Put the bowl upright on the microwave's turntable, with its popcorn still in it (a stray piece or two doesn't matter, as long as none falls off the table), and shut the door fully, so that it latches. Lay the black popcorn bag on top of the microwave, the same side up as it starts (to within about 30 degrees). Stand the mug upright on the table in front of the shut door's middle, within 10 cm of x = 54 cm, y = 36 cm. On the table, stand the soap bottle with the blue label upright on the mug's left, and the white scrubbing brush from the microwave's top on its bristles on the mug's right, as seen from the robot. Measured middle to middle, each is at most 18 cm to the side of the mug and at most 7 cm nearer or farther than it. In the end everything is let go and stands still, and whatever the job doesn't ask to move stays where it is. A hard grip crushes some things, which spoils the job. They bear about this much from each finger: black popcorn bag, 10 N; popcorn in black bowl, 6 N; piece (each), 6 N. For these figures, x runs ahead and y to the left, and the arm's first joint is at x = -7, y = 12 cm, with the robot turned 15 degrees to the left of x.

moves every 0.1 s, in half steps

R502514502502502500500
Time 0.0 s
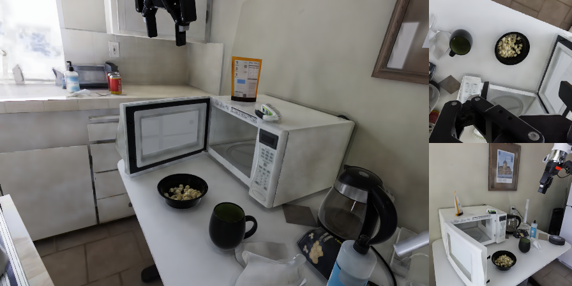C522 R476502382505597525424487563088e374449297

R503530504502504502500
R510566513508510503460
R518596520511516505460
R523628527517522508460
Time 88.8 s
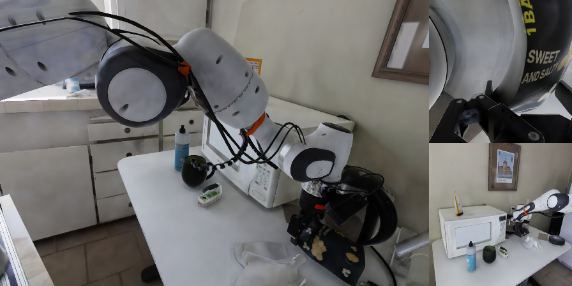C522 R577626381501600501419501442081e472513344

R506500503
R506500503
R506500503
R506500503
R506502503
R504504502
R502504500
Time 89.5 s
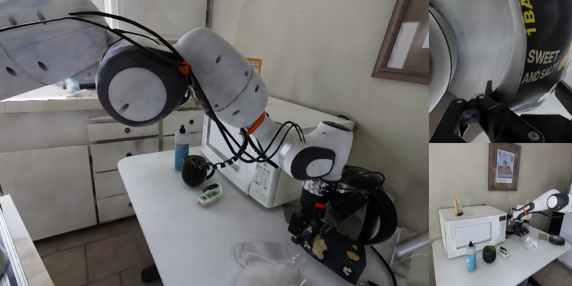C522 R577625381502600501418502442081e472513345

R502506500
R500506500
R500504500
hold
hold
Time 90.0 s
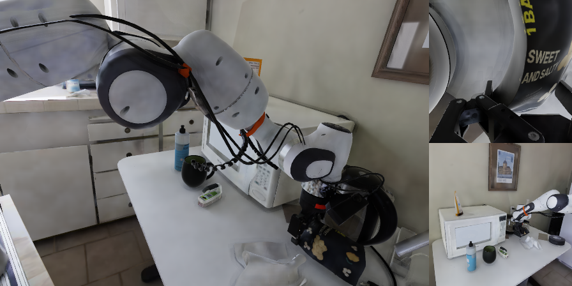C522 R577626381501600501418502442081e472514345

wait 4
R498488500
R496474501
R487446504498494500500
R477418507498488500500
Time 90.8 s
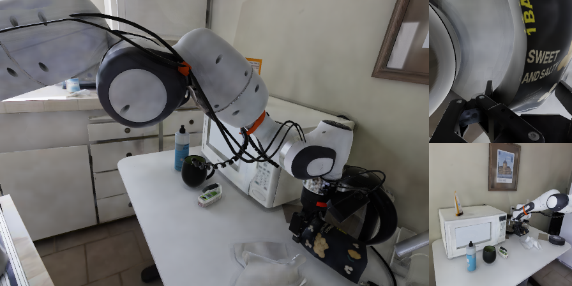C522 R578623382503600501419503442081e472512345

R463378509498478502500
R447350507496468503500
R436330508496458503500
R430322509496452503500
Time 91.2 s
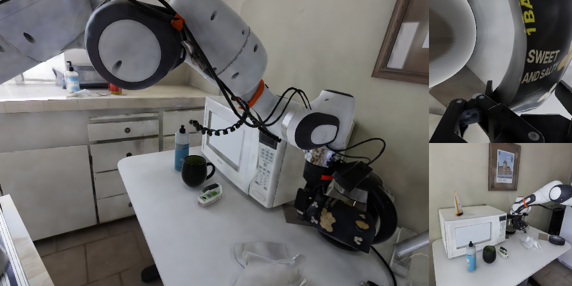C522 R577603385504600500427503432081e468498345

R428322511496448501500
R428328513498446502500
R433336522498444502500
R438342529496442501500
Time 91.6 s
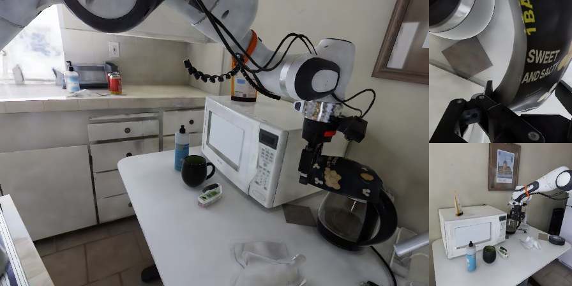C522 R572577390505600500446503416081e462482344

R443356549496440500500
R447366568496438500500
R448392594496440498500
R453410615496440498500
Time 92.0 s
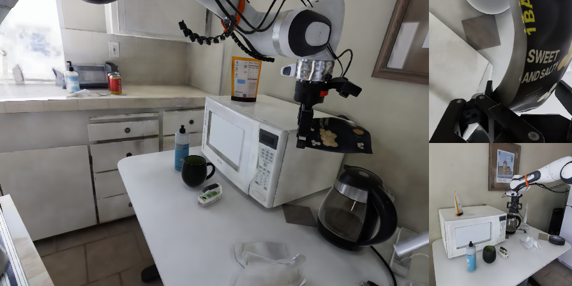C522 R565557402506600501471502404081e456475346

R456440628498444498500
R457460634498446498500
R462480628498450498500
R467494623500454498500
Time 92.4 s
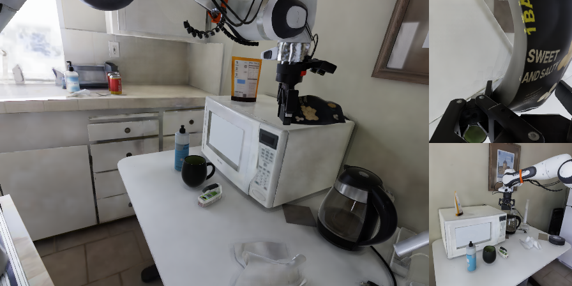C522 R558549422508600501495502400081e454476353

R470502613500460498500
R471506605500464498500
R474506594500468498500
R475508586502472500500
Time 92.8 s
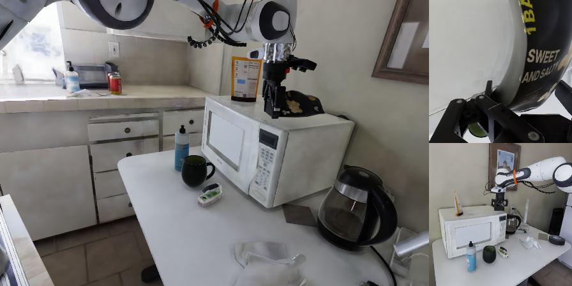C522 R552550438509600502510501401081e454481360

R477510574502476500500
R480512564502478500500
R486520547502482500500
R492526533502486500500
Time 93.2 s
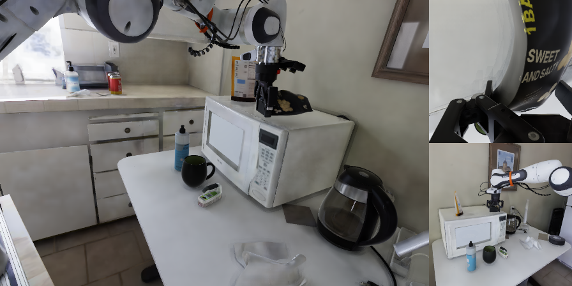C522 R548552447509600503517501401081e453485365

R498526520502488500500
R502522512502490500500
R505512511502492498500
R507504511502492498500
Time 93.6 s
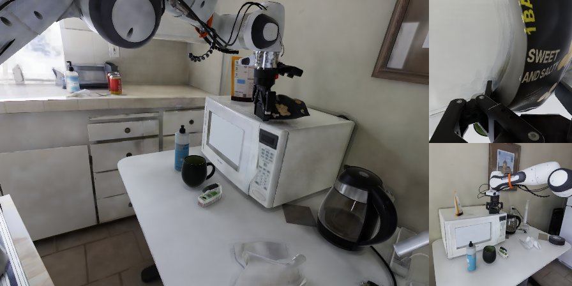C522 R548556448508600502518501402081e454486366

R505500511504492499500
R505498511504492499500
R503498510504492499508
R503498510504492499508
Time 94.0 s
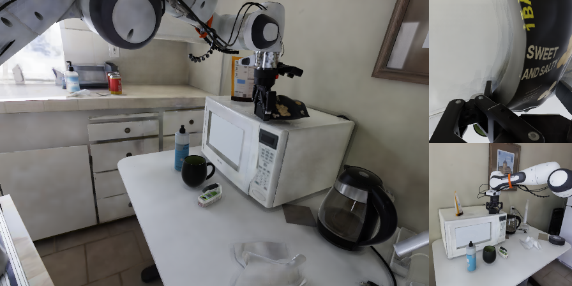C522 R548556448508600502519501402086e454487366

R503500510504494499506
R503500506
R504502500
hold
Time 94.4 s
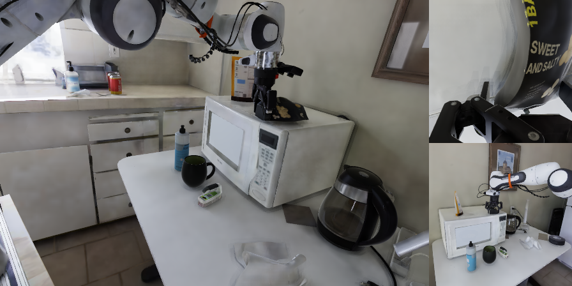C522 R548556449509600504521502402089e454487366

hold
hold
hold
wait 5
R483498494
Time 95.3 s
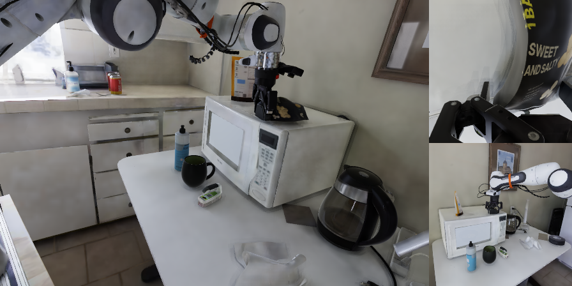C522 R548556449509600505522503402089e454486365

R467494490
R443474471
R421452452
R410432432
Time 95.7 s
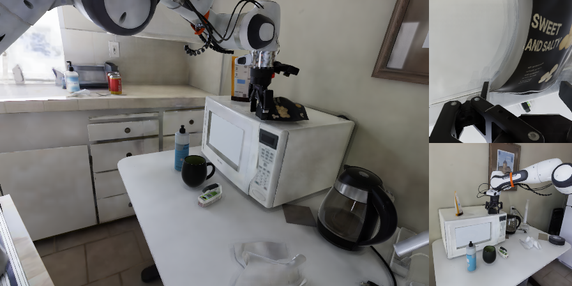C522 R544554449510599505524503403089e451480362

R403422419
R407430420498506502500
R412442427500506504500
R429460441500506504500
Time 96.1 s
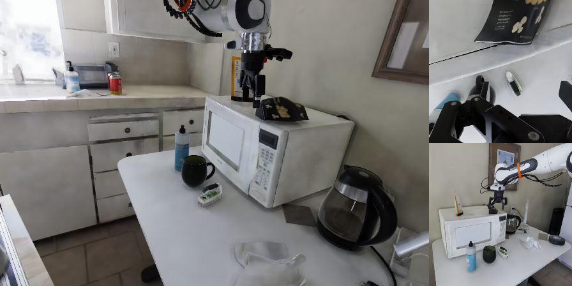C522 R534543440510599504524501403089e443465354

R441474454501506504500
R460486469501506504500
R472494480503506504500
R479496487503506504500
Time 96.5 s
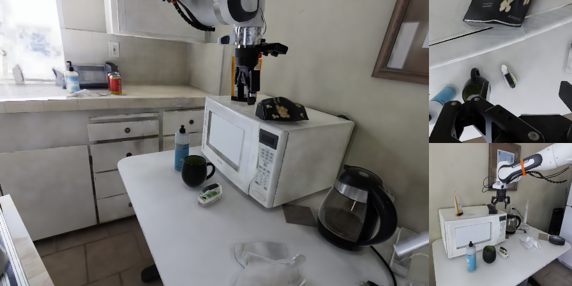C522 R530541436511599502524499403089e439460351

R485496492505506505500
R487494494505506505500
R486492496505506505500
R489492495504506502500
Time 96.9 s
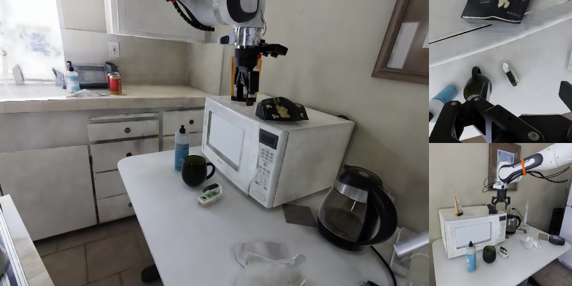C522 R529541436509600503523501403089e438459350

R492492497
R494496497
hold
hold
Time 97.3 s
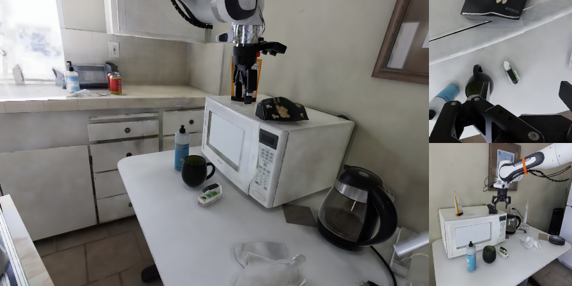C522 R528540436509600504522502402089e437458350

R504504500
R504502500
R504502500
R504500502
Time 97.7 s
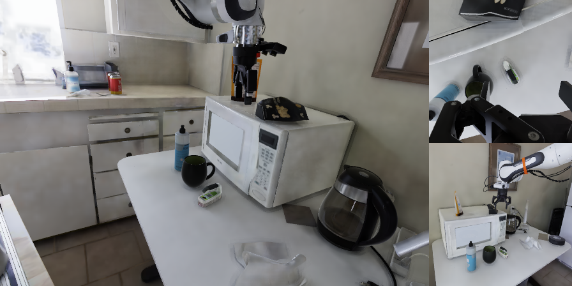C522 R528541435509600504521502402089e437458350

R502500502
R501500504
R501500504
R501500504
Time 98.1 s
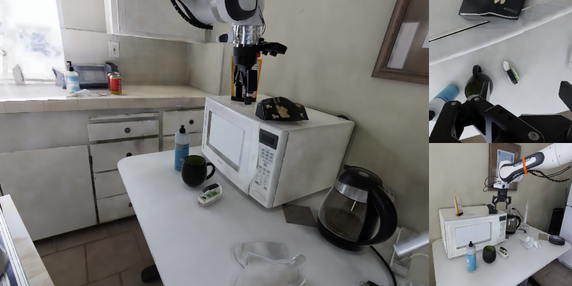C522 R528541435509600504521502402089e437458350

R501500504
R502500502
hold
hold
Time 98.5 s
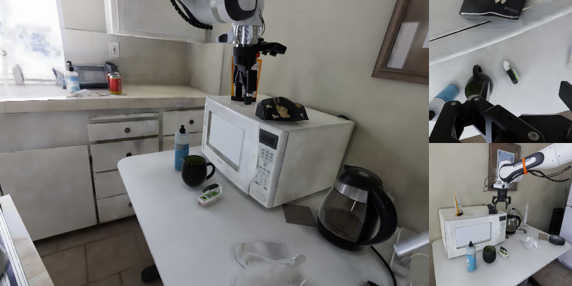C522 R528541435509600504521502402089e437458350

hold
hold
hold
hold
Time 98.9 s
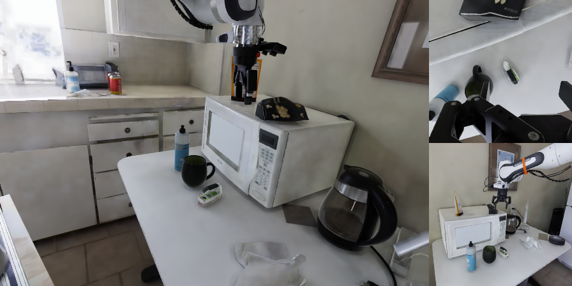C522 R528541435509600504521502402089e437458350

done
